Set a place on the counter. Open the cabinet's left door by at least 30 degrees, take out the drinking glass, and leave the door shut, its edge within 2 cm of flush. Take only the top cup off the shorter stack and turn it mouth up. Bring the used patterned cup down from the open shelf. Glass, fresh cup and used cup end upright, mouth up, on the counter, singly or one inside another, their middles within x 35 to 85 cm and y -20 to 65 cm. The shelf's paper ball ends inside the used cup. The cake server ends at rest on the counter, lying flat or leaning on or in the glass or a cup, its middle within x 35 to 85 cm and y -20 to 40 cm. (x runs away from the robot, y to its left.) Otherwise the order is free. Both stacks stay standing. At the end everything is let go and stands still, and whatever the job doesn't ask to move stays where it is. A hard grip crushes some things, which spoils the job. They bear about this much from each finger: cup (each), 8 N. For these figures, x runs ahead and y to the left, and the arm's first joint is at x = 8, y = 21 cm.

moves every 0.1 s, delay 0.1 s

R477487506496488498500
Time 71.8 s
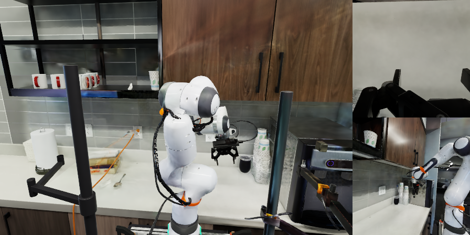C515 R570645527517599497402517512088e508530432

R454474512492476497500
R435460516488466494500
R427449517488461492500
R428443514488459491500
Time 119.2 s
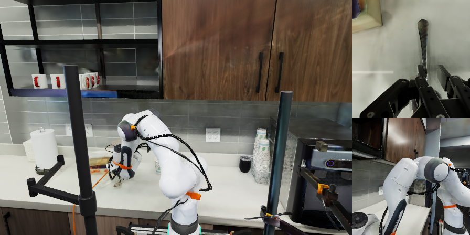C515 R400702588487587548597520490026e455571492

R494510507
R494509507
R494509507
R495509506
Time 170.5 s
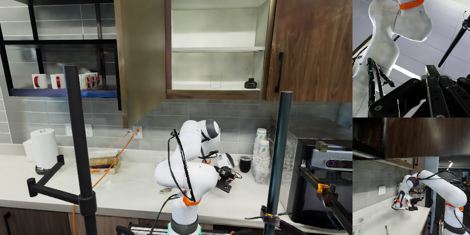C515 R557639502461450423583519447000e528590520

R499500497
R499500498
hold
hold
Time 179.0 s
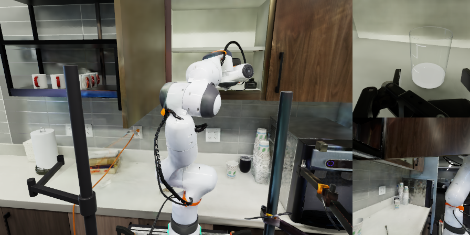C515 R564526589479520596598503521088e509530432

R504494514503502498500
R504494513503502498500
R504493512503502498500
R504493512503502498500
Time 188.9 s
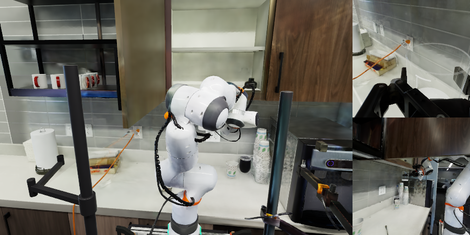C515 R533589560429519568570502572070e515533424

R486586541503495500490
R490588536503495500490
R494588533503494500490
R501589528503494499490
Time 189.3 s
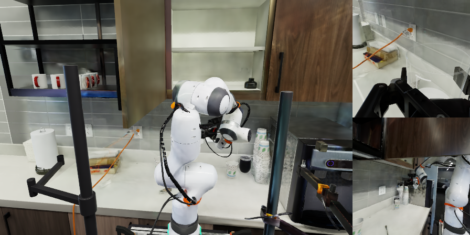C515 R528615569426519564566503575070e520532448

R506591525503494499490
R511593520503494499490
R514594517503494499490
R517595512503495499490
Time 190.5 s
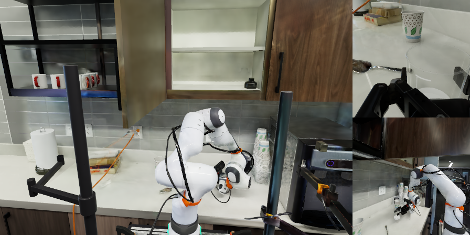C515 R534690572419519556557504582070e534572510

R504511507505500499490
R504503506504500499490
R503503504503501498490
R502503503503501498490
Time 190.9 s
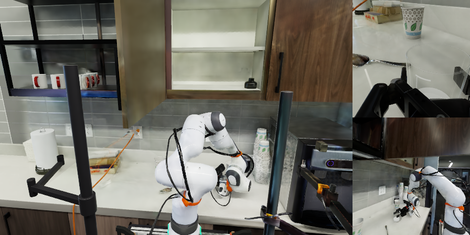C515 R534692574418517555556503583070e535577512

R502503502503501498490
R502503502503501498490
R502503502503501498490
R501503502
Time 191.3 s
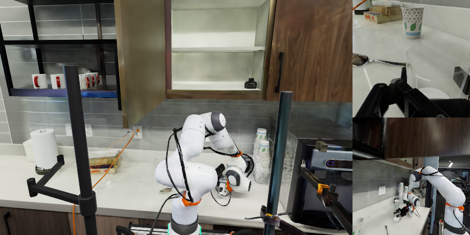C515 R534692574419517556557502582070e535577512

R501503501
R500503501
R500503500
R500503500
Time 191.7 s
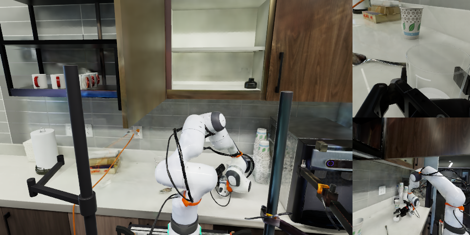C515 R535692574419517556557500582070e535577512

R500503500
R500503500
R500503500
R500503499
R500503499
R500503499
R500503499499500500518
R500503499499500500518
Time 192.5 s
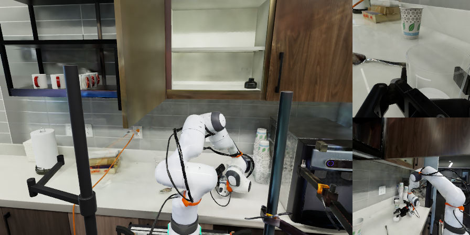C515 R535692574419517556557500582070e535578513

R500503499499500500518
R500501500499500500512
R500498501
R500495502
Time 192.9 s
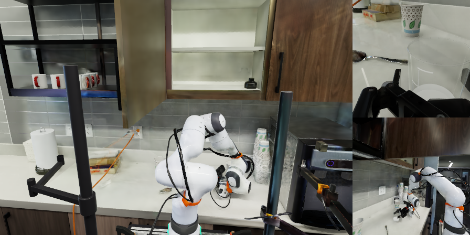C515 R535694574419517556557501582088e535578513

R499495501
R499496500
R499496500
R499496500
R499496500
R499496500
R503486497
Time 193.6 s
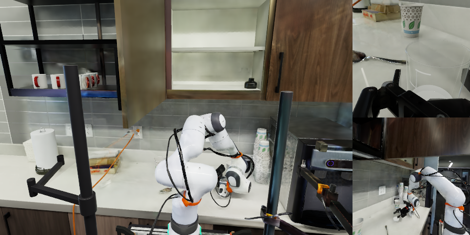C515 R535693575419517556557500582088e535578513

R507476493
R513455488
R516436483
R513424483503501500500
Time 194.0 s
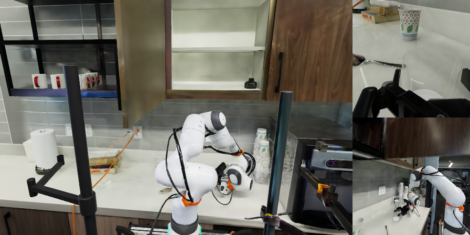C515 R539686574420518557557499582088e535572509

R508418484508502499500
R499419485514504496500
R491422484519505493500
R483426483526507488460
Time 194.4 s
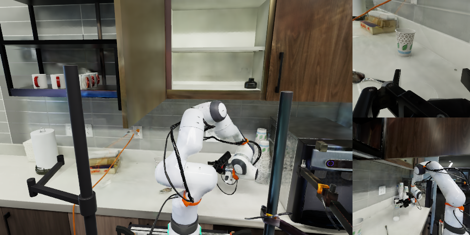C515 R543662572422514561560487579088e532557499

R479430483530510484460
R482452486523509487460
R487471490514507492460
R492487493507504496460
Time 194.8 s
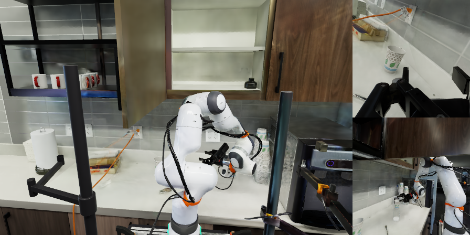C515 R538645569428507569562463569058e528545487

R497498496503503497460
R500502499502502498460
R501503500501501498461
R501502500501501499470
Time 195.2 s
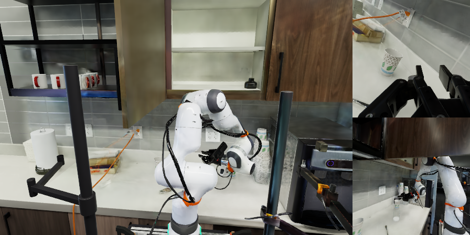C515 R537645568429507570562460567022e527543483

R501501500501501499479
R501501500500500499488
hold
hold
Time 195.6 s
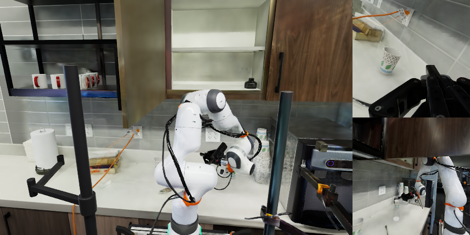C515 R538645568430507571563459567001e527543484

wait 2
R498500500e501501501
R491502501502498500500e501502503
R480505501504496501500e502504506
R466509502506493501500e504508511
R453512501509491503500e506511515
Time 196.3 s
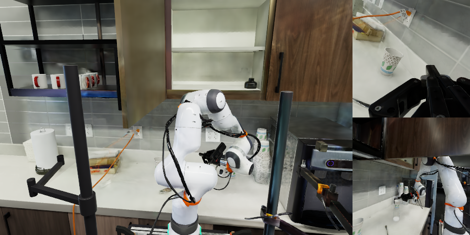C515 R533645569427506569560457567001e527543484

R444514500512490504500e509515520
R437513498515489506500e512519523
R430509496517489509500e514523526
R424504494520490512500e516525527
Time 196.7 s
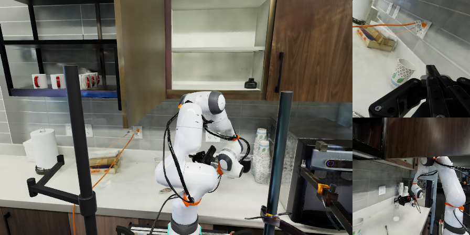C515 R513649569419498559552450569001e527546489

R420496492523491514500e519527526
R418486490525493517500e521529525
R419474488527496520500e523529523
R423461486529499523500e525530521
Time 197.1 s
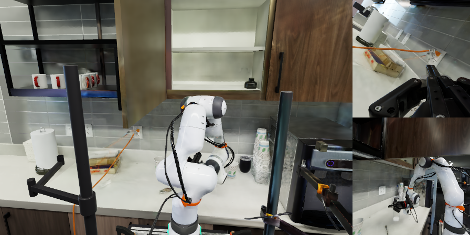C515 R486648566415477547550441563001e530552495

R429449485530502525500e527530518
R437436485531505527500e529530515
R447424485531508530500e530529512
R459413485530512532500e531528509
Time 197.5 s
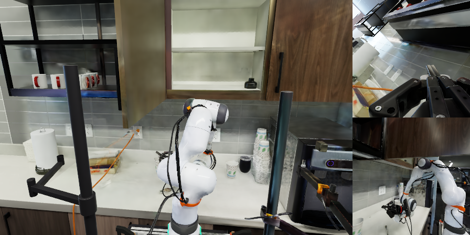C515 R460633560422448533562436545001e534558499

R472405485529515533500e532526505
R485400485527517534500e533525502
R498398485525519534500e534523499
R510398485523520534500e534522497
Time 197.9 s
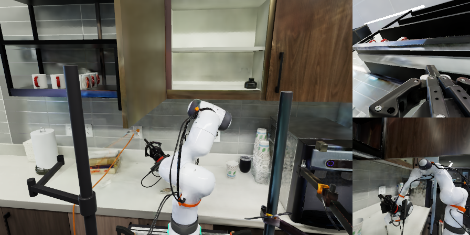C515 R447606553442421521582446520001e540562500

R521401484520521533500e533520495
R529407484518520532500e532519494
R535416484515519530500e530517493
R538426486512518527500e528516493
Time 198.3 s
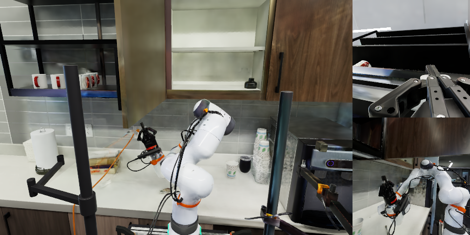C515 R447579547467406510594467497001e545565499

R539438488510516524500e526515493
R538450491507513521500e522513494
R534464495505510517500e519512495
R530477499502507513500e515510496
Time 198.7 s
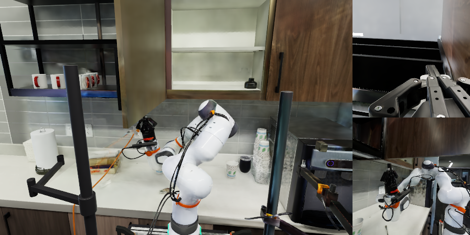C515 R451565543482402503597482485001e549567498

R526485501501505510500
R524489502500504508500
R523489502501504508500
R522489502501503507500
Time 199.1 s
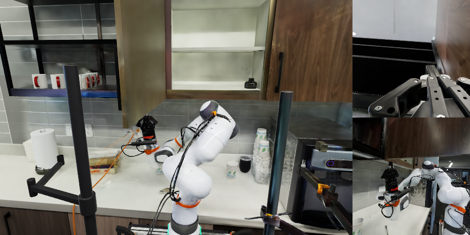C515 R452564542485401503597484483001e550568497

R521489502501503507500
R518491502501503506500
R512495502500502504500
R506498501
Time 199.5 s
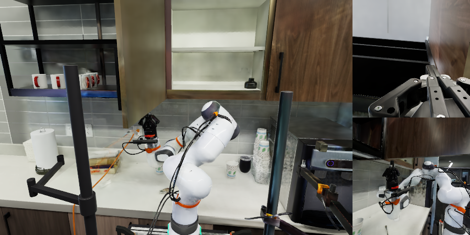C515 R458562543490401503598490480001e552568497

hold
hold
R498500499
R498500499
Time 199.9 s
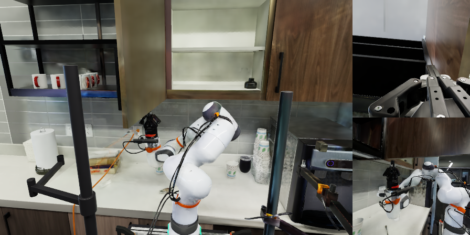C515 R458561543492400503598491480001e553569497

R498500500
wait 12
R512477497505497515500
R526454494508495532500
R531453494508492542500
R529464498506491545500
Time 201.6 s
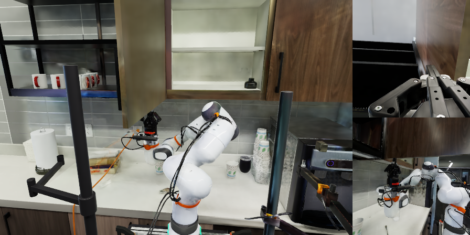C515 R463551540510401496598511484001e550571500

R527484504502491542500
R528498510499492539500
R529507512496492533500
R528510511496493529500
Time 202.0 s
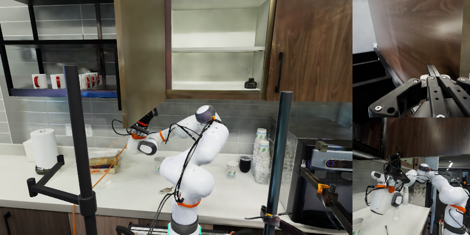C515 R467545537545411496589545496001e542579510

R529510508495493523500
R529509506495493520500
R531508503494493516500
R538508502493493515500
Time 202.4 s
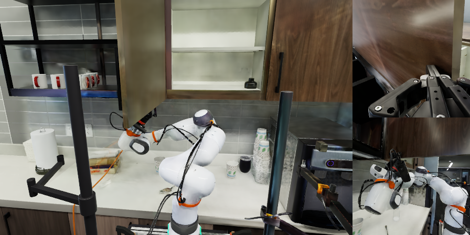C515 R470546537559419503581559500001e539585514

R545508501493493513500
R552508500493492512500
R557508501493492510500
R561508502493493508500
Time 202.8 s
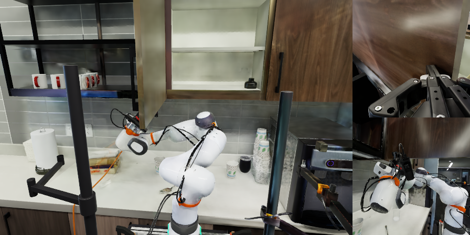C515 R475546537563424513577564500000e542588513

R564508504494493507500
R565508506495494506500
R564508508497494505500
R563508510498494505500
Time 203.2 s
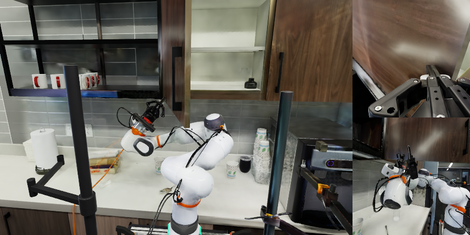C515 R485546537562424520577564501000e553590507

R562508512500495504500
R560507514501495503500
R556506516503495502500
R553504517504494500500
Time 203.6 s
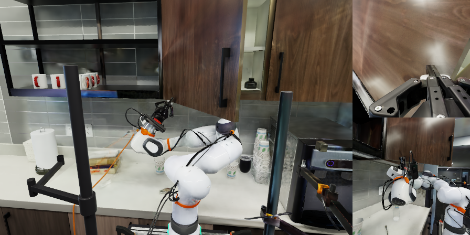C515 R497547541559423522579562505000e566593497

R549503518505493498500e542516450
R545502519505492496500e538511447
R540502519505491494500
R536502519504490493500
